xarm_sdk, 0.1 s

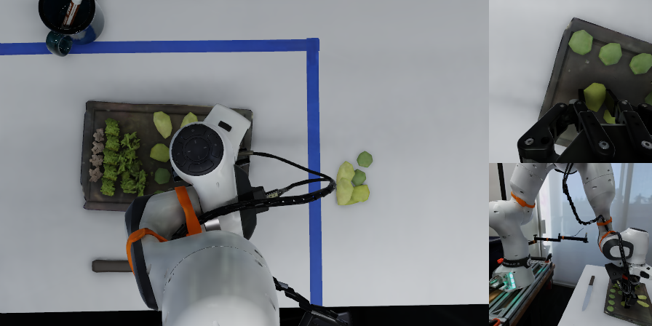R 522 13 36, -1 0 -100, -10 99 0, 35. Camera 450 -32 1117, 7 -1 -100, -15 -99 0
arm.set_servo_cartesian([521.7, 13.4, 35.6, -179.9, -0.9, -174.1])
arm.set_gripper_position(328)

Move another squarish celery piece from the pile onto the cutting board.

arm.set_servo_cartesian([535.1, 14.7, 26.4, -179.8, 0.1, -173.5])
arm.set_gripper_position(2)
